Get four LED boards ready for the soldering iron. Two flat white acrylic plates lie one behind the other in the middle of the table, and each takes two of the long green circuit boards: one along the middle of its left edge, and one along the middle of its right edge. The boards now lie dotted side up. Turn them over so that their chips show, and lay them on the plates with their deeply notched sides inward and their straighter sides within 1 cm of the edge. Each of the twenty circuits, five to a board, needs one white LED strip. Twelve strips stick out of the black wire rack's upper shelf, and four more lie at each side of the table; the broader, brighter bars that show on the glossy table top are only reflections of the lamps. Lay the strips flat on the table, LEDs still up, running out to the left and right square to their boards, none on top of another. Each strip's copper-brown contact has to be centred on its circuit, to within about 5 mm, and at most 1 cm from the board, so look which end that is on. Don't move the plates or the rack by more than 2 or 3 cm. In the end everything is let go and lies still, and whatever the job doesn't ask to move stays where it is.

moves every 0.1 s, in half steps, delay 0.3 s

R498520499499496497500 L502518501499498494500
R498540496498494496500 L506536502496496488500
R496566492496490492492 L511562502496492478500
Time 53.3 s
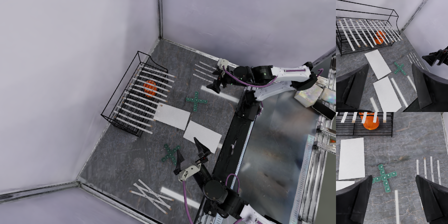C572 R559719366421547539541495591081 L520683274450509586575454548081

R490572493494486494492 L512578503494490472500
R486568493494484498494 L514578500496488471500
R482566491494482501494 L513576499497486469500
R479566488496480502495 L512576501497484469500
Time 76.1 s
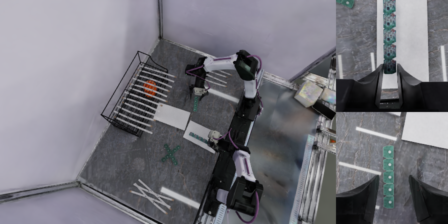C572 R547775358489566426401496512055 L563773288433564536548501588023

R514502497492502490500
R514502497492502490500
R511500498494502491500
R506498499496502495500
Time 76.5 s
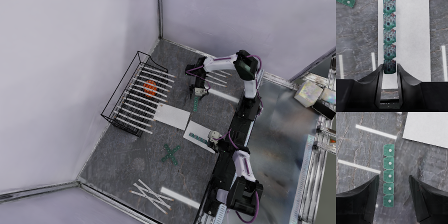C572 R547775358490567426401497510055 L563773288433565536548502588023

hold
hold
hold
hold
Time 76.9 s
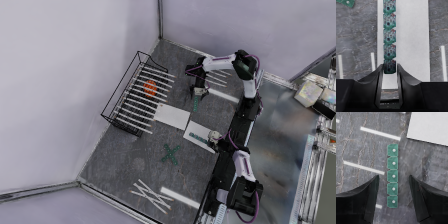C572 R549775358493566425401501511055 L563773288433564536548501588023

hold
R498510499497502501493 L508506488
R500522500499502502493 L513512477
R503530499499502502490 L519518467
R504536498499502502494 L522518467501502498490
R505536496 L518514469
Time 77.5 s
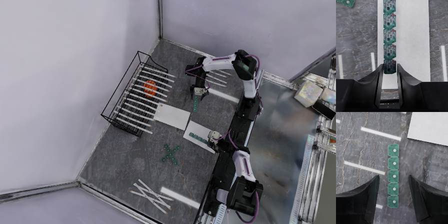C572 R549775358493566425401501511052 L563774288433565536548501588023

R505532496 L513510473
R505526496 L511502481506498499490
R505524496 L509502487506498499490
R506522494 L505504489
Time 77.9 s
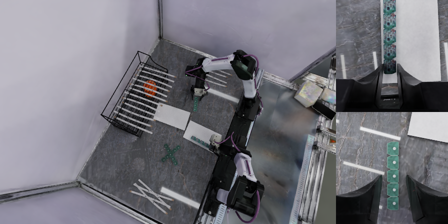C572 R549779358492566425401501511044 L566778283434565536550503586023

R506524494 L504506491
R506522494 L503502495
R506520494 L503504499
R506520494 L503504502
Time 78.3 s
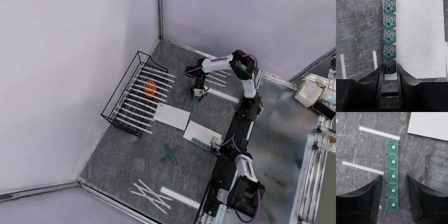C572 R549781359492566425401500511044 L567779280434566536551503586023

R509516494 L503504502
R509516494
R509514494
R506512494
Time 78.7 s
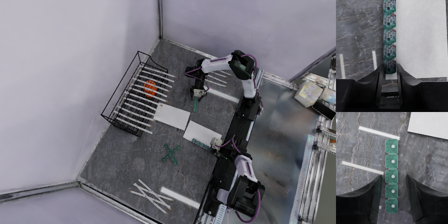C572 R549782359491566426401500511044 L568780280434566537550502586023

R509512494
R509512494
R506510494
R502506497
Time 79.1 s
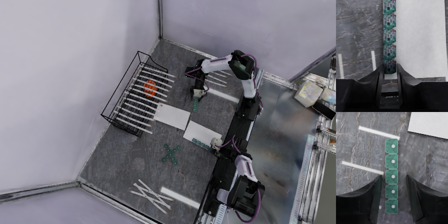C572 R549782359491566425401500511044 L568781280434565537550501587023

R501504498 L496498499
R501504498 L496498499
R503504499
R502504501
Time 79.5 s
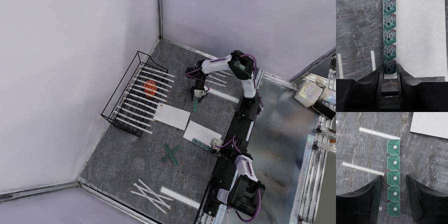C572 R549783358491565425401500512044 L568781280434565537550500587023

R502504501
R503504502
R503504502
R503504502
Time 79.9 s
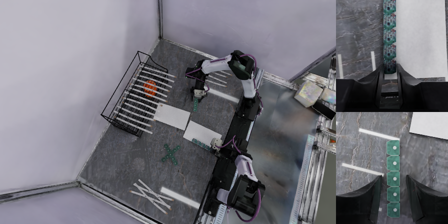C572 R549783358491565424401500512044 L568781280434565537550501587023

R502504501
R502504501
R502504501501500498460 L500500500500500500516
R502504501501500498460 L500500500500500500516
R504502501501500498469 L500500500500500500514
R504504501502500497478
R504504501502500497478
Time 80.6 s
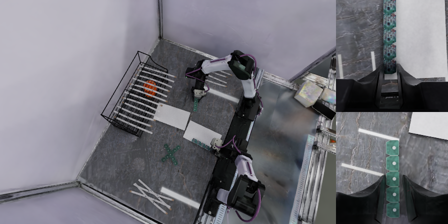C572 R549783358490565424401499512027 L568781280434565537550501587029

R504502501502500497478
R504502501
R503502502
R503502502
R503502502 L500498500
L500494500
R503486499498500499490 L500478500
R503472499 L500462500
R503444499494500498490 L494444506509498494500
R503418499489500498490 L489430517521496487500
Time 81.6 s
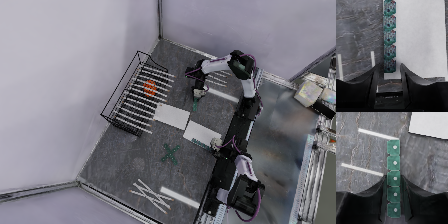C572 R549783358490564424401500512023 L568781280433565537550501587037

R494402494483508496490 L480428530534494477506
R483396489478516500490 L472440532539492471506
R481406475472526496490 L468456529541494467509
R474410463464534493490 L474468531541498465505
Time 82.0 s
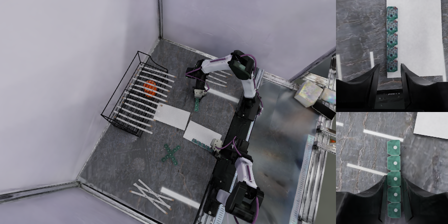C572 R551781357494564423401505512023 L566775279434564540549496587038

R465412459461540491490 L483468539544500462508
R461412457458544491490 L487464549547502462505
R460414456456546490490 L487460552552504462507
R461416454456546490490 L489456553554504462500
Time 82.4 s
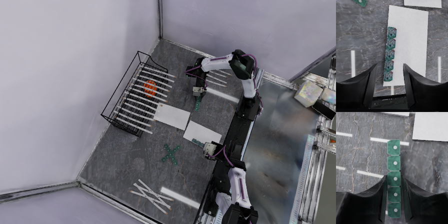C572 R552776356493558419403516520023 L558767281438563547539473588047

R459418453458546491490 L489452553556506463507
R455418456457546493490 L491446557557506461505
R453418454457544495490 L490442558559508462508
R451416455456542497490 L490438558561508463505
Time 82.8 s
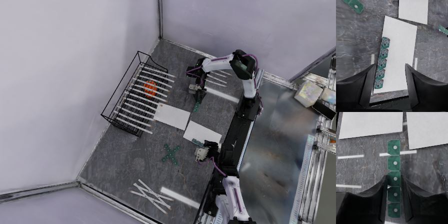C572 R550773351484548414413533535023 L552764284444561556528450582055

R448416456456542497490 L490436558562508465507
R447414457456540497490 L490430558565506464500
R446410459457538500490 L489424560568506463507
R443408462456536502490 L487420559569506465505
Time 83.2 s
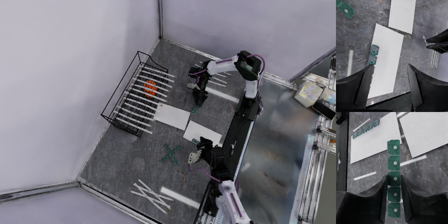C572 R550770346470539413429551548023 L546761287449556565515431571063

R442404464457534503490 L485420558569506465507
R444400465458534505490 L487418556568506466505
R450398464459532504490 L485414555570506467507
R451398465463534504490 L484410552572504468505
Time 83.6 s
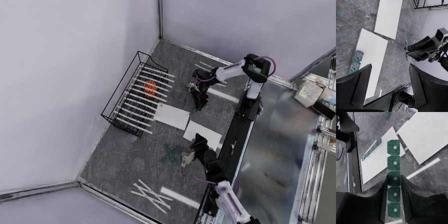C572 R548769340454532417450568553023 L540757291453548574499416554071

R452398468466536504490 L487412544565506474505
R452400471469536506490 L493414539559506480500
R454402472469538506490 L502420530548510489500
R458406472471538504490 L509432523537510496500
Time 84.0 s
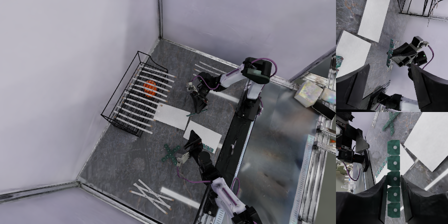C572 R545766334442523422470583547023 L535753296455538581482407533078

R461408472471538504490 L512446515527512499500
R463410473472538503490 L513454513522512500500
R463410476472540503490 L514460512519512501500
R463414476470540502490 L512464511518510502500
